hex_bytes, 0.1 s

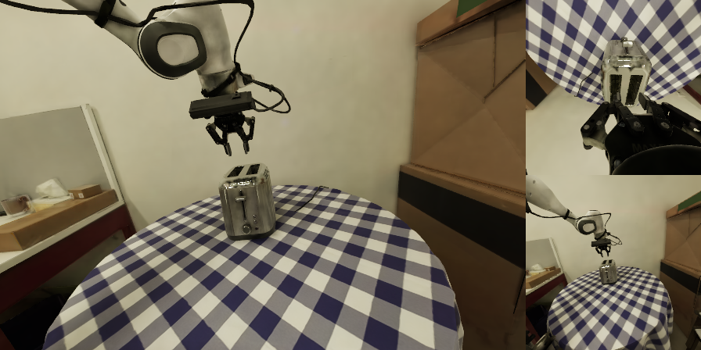R -85 71 560, 2 94 35, -100 0 4, 46. Camera 336, -4 27 96, 99 14 0

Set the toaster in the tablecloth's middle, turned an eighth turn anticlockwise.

7EC7FE8088088087FA7A7
